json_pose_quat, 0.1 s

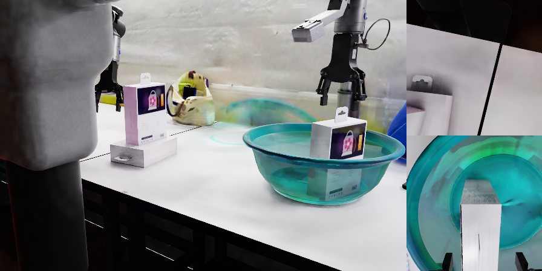R 426 -406 208, -1 2 -100, 35 94 1, 69. L 339 246 137, -30 -19 -94, -29 95 -10, 69. Camera -368 -654 333, 77 59 -25, 61 -80 0
{"right": {"position": [0.426, -0.406, 0.208], "rotation": [0.005, -0.177, -0.984, -0.007], "gripper": 0.069}, "left": {"position": [0.339, 0.246, 0.137], "rotation": [0.163, 0.138, -0.974, 0.076], "gripper": 0.069}}

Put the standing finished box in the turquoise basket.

{"right": {"position": [0.430, -0.400, 0.220], "rotation": [-0.004, -0.172, -0.985, -0.009]}, "left": {"gripper": 0.070}}
